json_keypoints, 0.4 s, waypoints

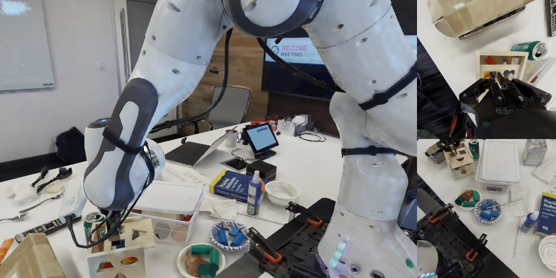R 471 351 141, 12 -3 -99, 90 -41 12, 18. Camera -105 556 632, 69 -65 -33, -68 -74 3
{"arm": {"points": [456.6, 354.8, 260.1, 453.8, 358.5, 138.7, 487.8, 343.0, 143.3]}}

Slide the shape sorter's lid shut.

{"arm": {"points": [467.3, 372.6, 255.1, 463.6, 374.1, 133.7, 497.5, 358.2, 138.3]}}
